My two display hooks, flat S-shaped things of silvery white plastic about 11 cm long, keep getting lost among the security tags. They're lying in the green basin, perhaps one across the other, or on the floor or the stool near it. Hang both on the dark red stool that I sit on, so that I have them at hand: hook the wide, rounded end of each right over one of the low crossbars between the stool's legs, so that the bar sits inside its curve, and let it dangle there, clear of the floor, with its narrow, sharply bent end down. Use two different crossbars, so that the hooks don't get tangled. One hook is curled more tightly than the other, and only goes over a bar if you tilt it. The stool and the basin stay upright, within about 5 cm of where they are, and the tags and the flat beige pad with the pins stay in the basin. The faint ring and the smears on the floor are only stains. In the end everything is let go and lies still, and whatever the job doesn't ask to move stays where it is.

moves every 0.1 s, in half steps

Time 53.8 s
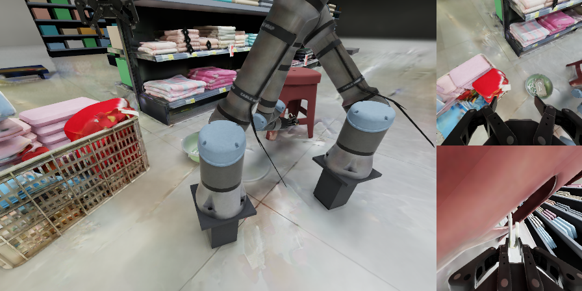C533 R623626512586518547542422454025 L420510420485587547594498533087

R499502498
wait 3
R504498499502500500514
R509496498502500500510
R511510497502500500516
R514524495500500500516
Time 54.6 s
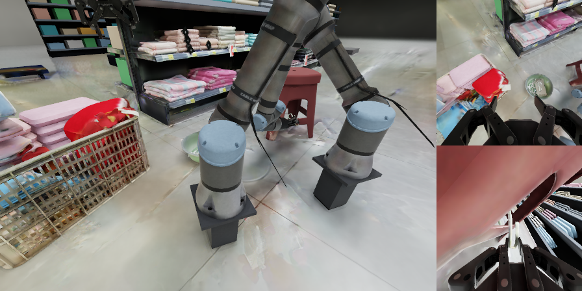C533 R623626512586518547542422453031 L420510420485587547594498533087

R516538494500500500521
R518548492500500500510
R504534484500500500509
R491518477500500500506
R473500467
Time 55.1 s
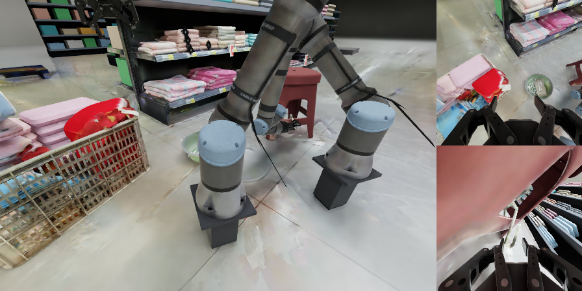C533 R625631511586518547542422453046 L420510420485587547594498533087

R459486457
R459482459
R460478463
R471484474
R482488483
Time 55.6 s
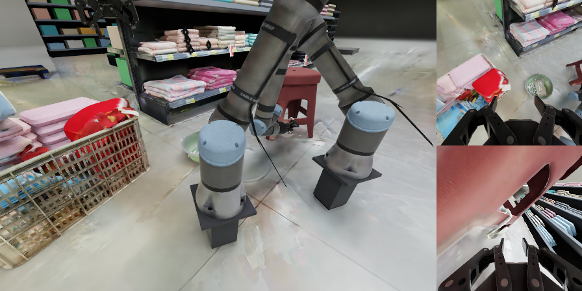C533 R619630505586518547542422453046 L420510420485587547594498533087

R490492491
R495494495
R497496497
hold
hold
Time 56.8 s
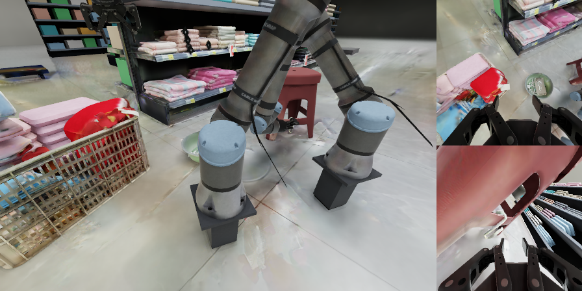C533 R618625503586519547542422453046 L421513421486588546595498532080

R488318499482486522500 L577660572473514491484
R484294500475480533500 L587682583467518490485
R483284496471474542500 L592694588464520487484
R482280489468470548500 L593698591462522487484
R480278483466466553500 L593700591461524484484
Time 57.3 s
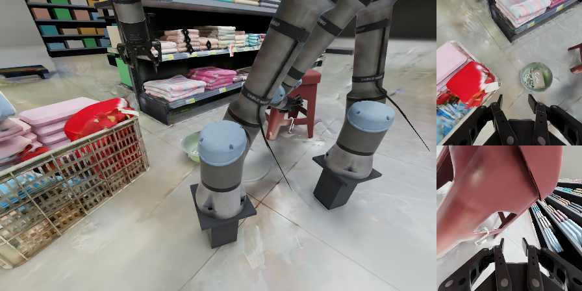C533 R614593503576540552560426468046 L434541434495595531597497523060

R479276476467462558500 L593702591461524484485
R477274468466458562500 L593704591461524484484
R475272461467456566500 L593704589463524485485
R473270452469454569500 L594706587463524483488
R470268447468452570500 L594706585463524483488
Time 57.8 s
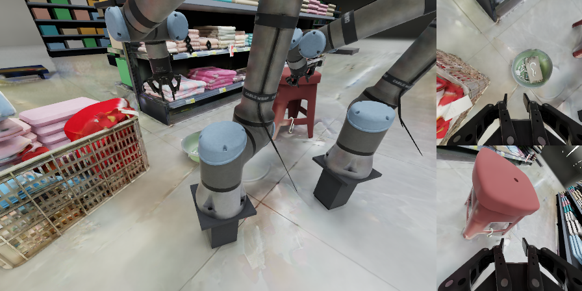C533 R610560498547570554585447495046 L447571448506599511599492512041

R470266439470450573500 L595708581465522483495
R469266433471448575500 L596708579467522482495
R470274429473448576500 L599708576469520482500
R469282426476448574500 L602708572471520483500
R474320438482460557500 L602700564475516486500
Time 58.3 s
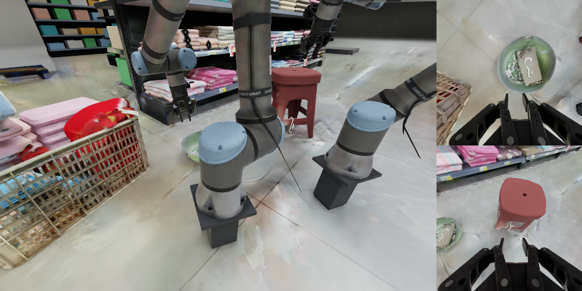C533 R606527488502588547596485524046 L462602460516598493599484503037

R480356448488470542500 L601690558480514489500
R486404466494482525500 L586656544485508492500
R493442480497490514500 L572624532491506496500
R497468489498494508500 L549582520
R499484496 L530548512
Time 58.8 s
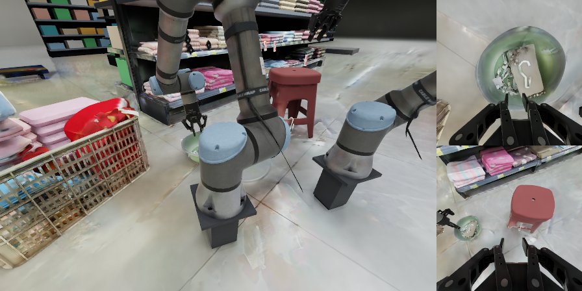C533 R604513483485589543594499534046 L473623466519597485598480499037

R500492498 L517526506
R500496500 L507512504
L504506501
L502504500
hold
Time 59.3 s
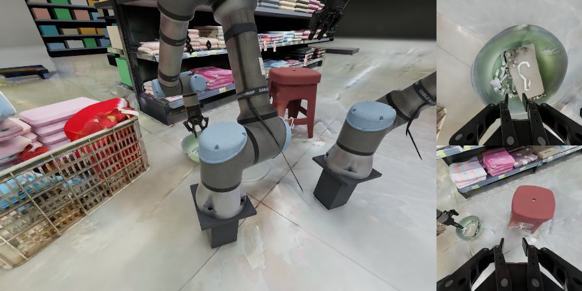C533 R604511483484589542594500535046 L475626467519597485598480499037

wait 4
L519508498
L538518497502498500500
L573540495504498501500
L603560492508498500500
L595566492506498499500
L578566492
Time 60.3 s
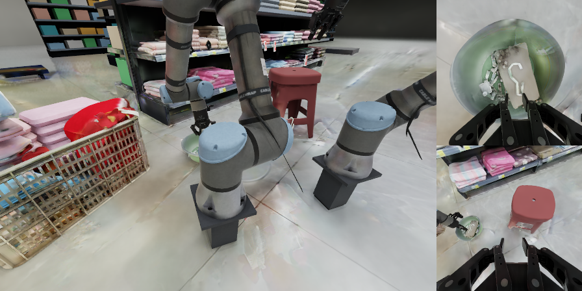C533 R604512483484589542594500535046 L484632466519597487598480499037

L551550494
L530534495
L515518498
L509510498
L504504499
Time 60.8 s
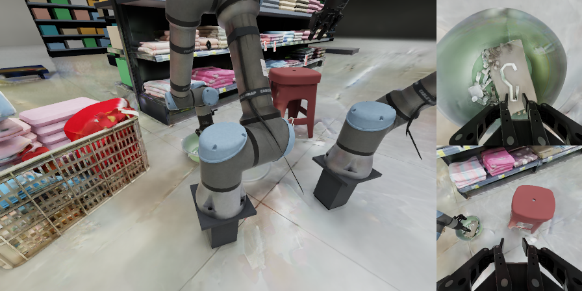C533 R604512483484589542594500535046 L490637466520597488598480500037

hold
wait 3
L498506500499502504500
L496512501497504505500
L496516499497504505500
L498520500497502505500
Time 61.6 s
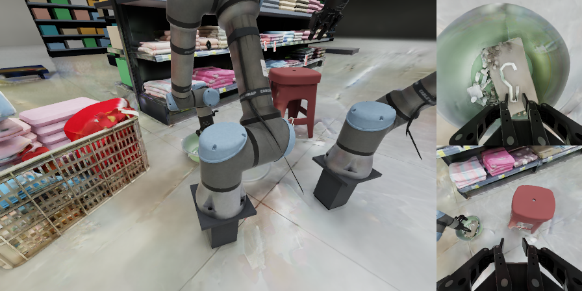C533 R604512483484589542594500535046 L490639465518597487598481499037

L498516501
L500514502
L498508501500500502494
L498504501500500500494
L498502501500500500463
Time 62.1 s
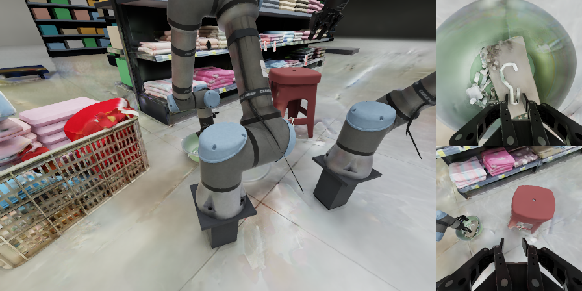C533 R604512483484589542594500535046 L490641465517598486598483499034

L498500501500500500463
L498500501500500500468
L498500501500500500470
L498494500500500500476
L498488500500500500476
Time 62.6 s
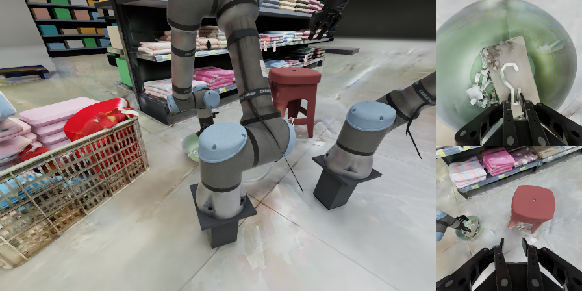C533 R604512483484589542594500535046 L490641465517598486598483499024

L498474501500500500476
L497460503
L497464503
L497472503
L500482502
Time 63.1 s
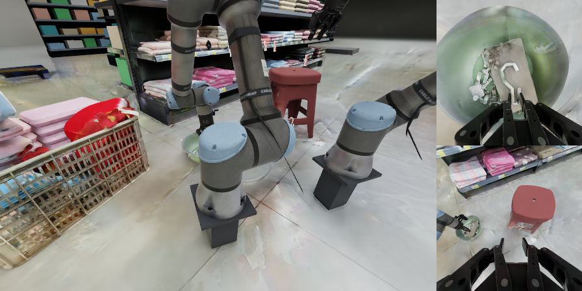C533 R604512483484589542594500535046 L490637466517597486598482499024

L500490502
L500494502
L500496500
hold
hold
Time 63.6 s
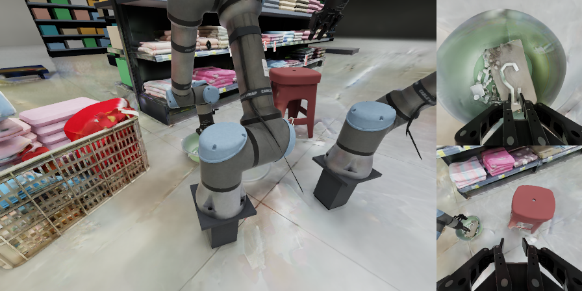C533 R604512483484589542594500535046 L490636466517598486598483499024

hold
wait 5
L503478505
L508456508
L537424540511510499490
L569398573524520496490
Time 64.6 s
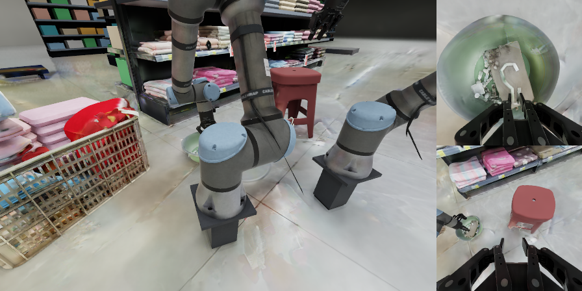C533 R604512483484589542594500535046 L491632467517598487598482497024

L603402608542534496490
L631412635557546495490
L649434654570554499490
L663452668576560500490
L670468672581562506490
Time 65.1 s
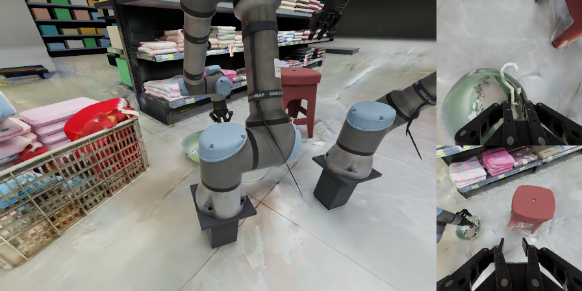C533 R604512483484589542594500535046 L510620488518598512594486470024

L676484673582562510490
L678494673583562516490
L678500673585560523490
L680506672584558527490
L681512668583554533490
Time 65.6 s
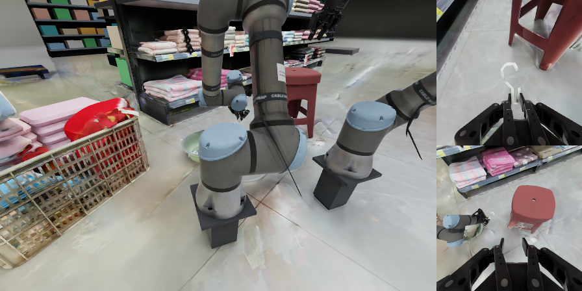C533 R604512483484589542594500535046 L533619512519588544582510443024

L678518657578548534490
L672524647574542535490
L643526613553530526490
L613528583535520519490
L576522552520510511490
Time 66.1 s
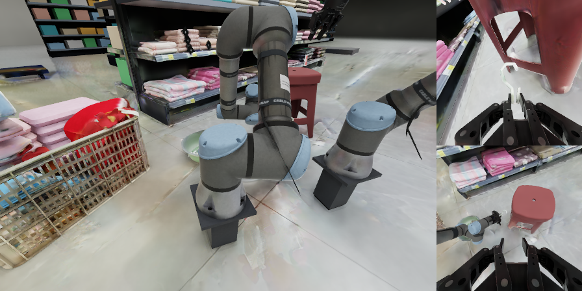C533 R604512483484589542594500535046 L558622534518570569563546437024

L546516530509506506490
L525510516
L513506507
L505504503
L504504501
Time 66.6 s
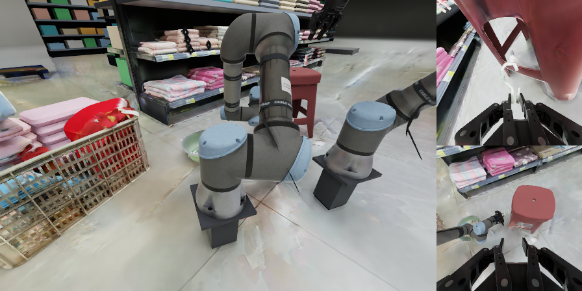C533 R604512483484589542594500535046 L563623537518568571561549437024

L502504500
hold
hold
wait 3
L509504504
L518508509
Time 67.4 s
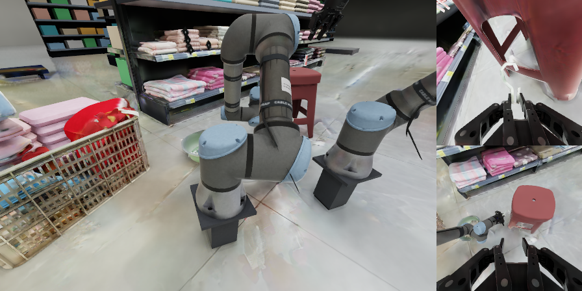C533 R604512483484589542594500535046 L563624537518568571561549437023

L537518517
L552526525
L552528525
L548524522
L535522517
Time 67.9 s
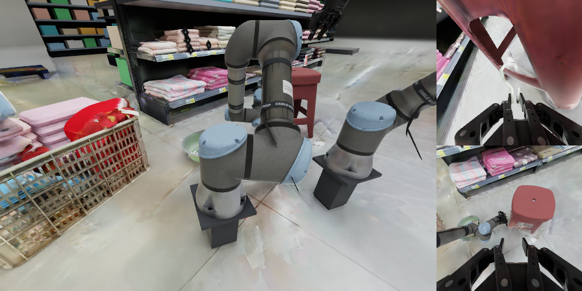C533 R604512483484589542594500535046 L569627540518568571561549437023

L524520512
L515522508
L507526504
L498528501
L492530500
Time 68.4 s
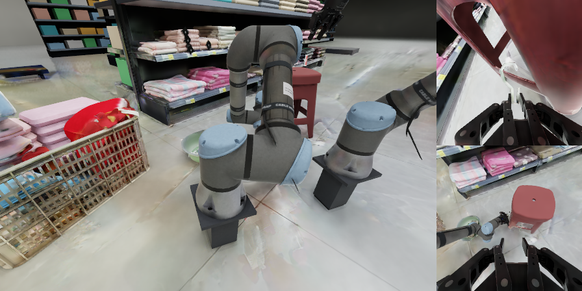C533 R604512483484589542594500535046 L572631542518568571561549437023

L490528500
L488524499
L490516500
L494510501
L496504501
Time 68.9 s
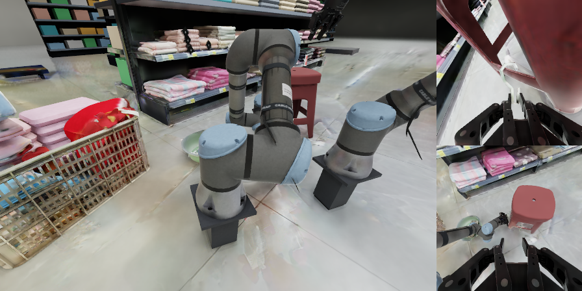C533 R604512483484589542594500535046 L570634541518568571561549437023

hold
hold
hold
hold
L497498505500498500514
L496498509500498500510
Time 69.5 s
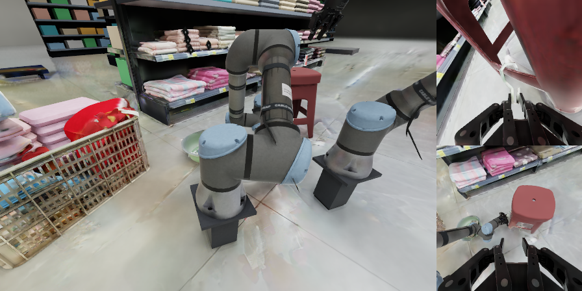C533 R604512483484589542594500535046 L570634541518568571561549437023

L493514513500498500516
L490530516500498500516
L487544518500500500517
L487554519500500500512
L483530504500500500507
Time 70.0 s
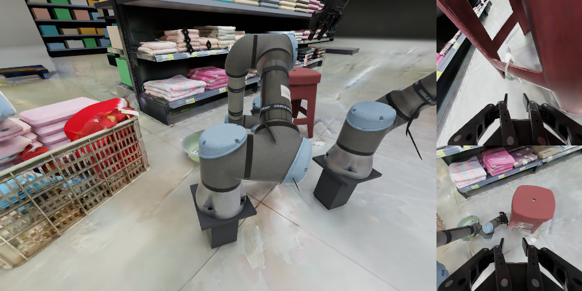C533 R604512483484589542594500535046 L569639544518568571561549438042

L480506489500500500506
L474478471
L470458455
L454432452
L438418450
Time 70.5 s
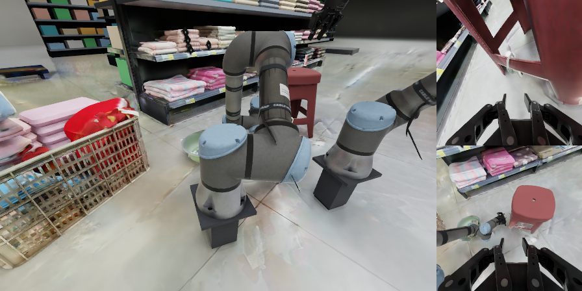C533 R604512483484589542594500535046 L564636540518568571561549438046

L433420455
L433424461
L451444474
L469462482
L484476490
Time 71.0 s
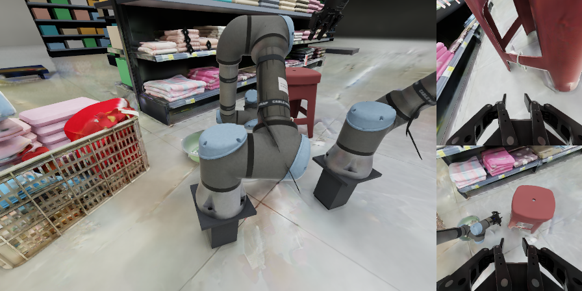C533 R604512483484589542594500535046 L556627535518568571561549438046

L493486496
L497492497
L498494500
L500496500
hold
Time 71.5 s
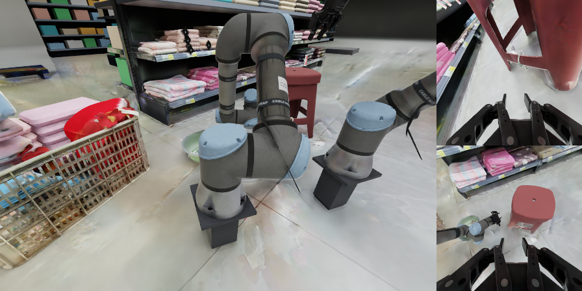C533 R604512483484589542594500535046 L555626534518568571561549438046

hold
hold
hold
hold
hold
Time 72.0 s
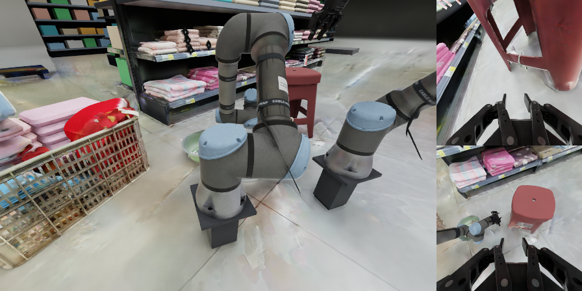C533 R604512483484589542594500535046 L555625534518568571561549438046

hold
hold
hold
hold
hold
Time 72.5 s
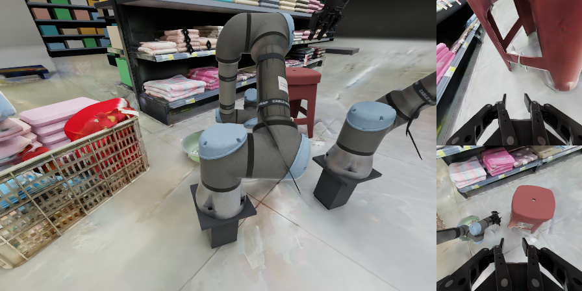C533 R604512483484589542594500535046 L555625534518568571561549438046

hold
hold
hold
hold
hold
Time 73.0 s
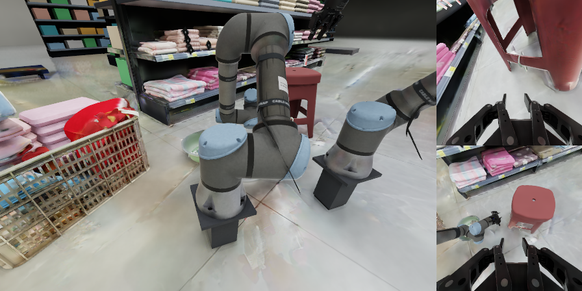C533 R604512483484589542594500535046 L555625534518568571561549438046

done
